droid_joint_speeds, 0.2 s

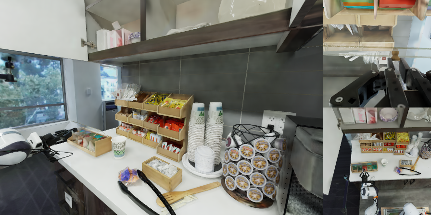R joints 122 99 -77 -110 -56 159 158, 532 498 146, 98 5 17, -5 100 0, 15. Camera 222 -412 435, 79 59 -16, 60 -80 2

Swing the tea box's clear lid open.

[-0.01, -0.02, 0.00, 0.01, -0.05, -0.02, 0.03, 1.00]
